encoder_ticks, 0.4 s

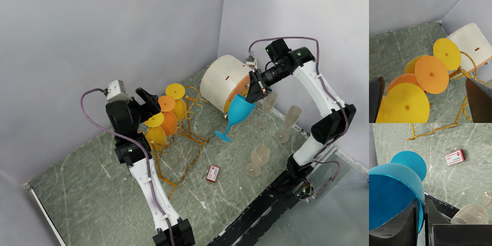R joints -14 87 101 -84 -48 2, 286 -247 329, 42 66 -62, 4 -70 -71, 5. L joints -15 102 114 -24 29 -26, 466 93 429, 71 -68 -17, -51 -67 53, 87. Camera -65 369 1153, 43 -37 -82, -65 -76 0
1886,3041,3200,1097,1503,2076,5,1881,3208,3343,1773,2379,1748,87

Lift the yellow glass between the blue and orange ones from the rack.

1871,2937,3029,1202,1655,2003,0,1853,3175,3308,1688,2347,1949,87
